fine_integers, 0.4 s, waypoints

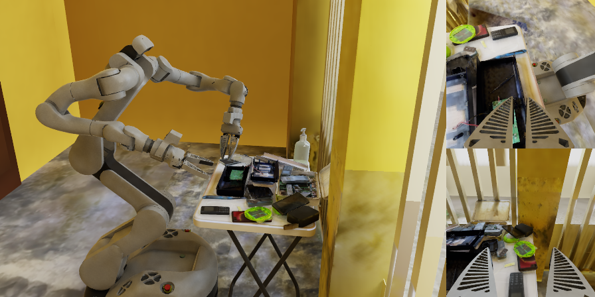R 338 -256 196, 93 1 -38, 1 -100 -1, 119. L 375 85 122, -14 -45 -88, -96 27 2, 24. Camera 544 -1769 843, -9 93 -34, 100 10 0
33755,-25592,19626,-25943,-38,-17450,11870,37493,8503,12236,16400,-21558,3978,2440

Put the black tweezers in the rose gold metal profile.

33755,-25592,19626,-25943,-38,-17450,11870,40137,3437,11841,11485,-26117,1971,2406
